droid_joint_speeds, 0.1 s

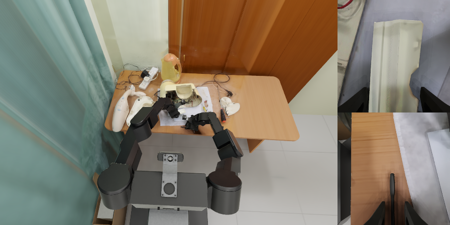R joints -45 19 39 -51 -23 68 38, 507 -100 13, 6 57 -82, 99 -10 0, 21. L joints 66 5 -76 15 50 -41 -43, 607 -20 26, 16 -32 -93, -91 -42 -1, 57. Camera -139 -5 1194, 54 3 -84, 4 -100 0

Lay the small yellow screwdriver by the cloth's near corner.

[-0.01, 0.06, -0.07, -0.18, -0.53, -0.03, 0.59, 0.76, 0.02, -0.27, 0.14, 0.63, 0.17, 0.19, -0.39, 0.42]
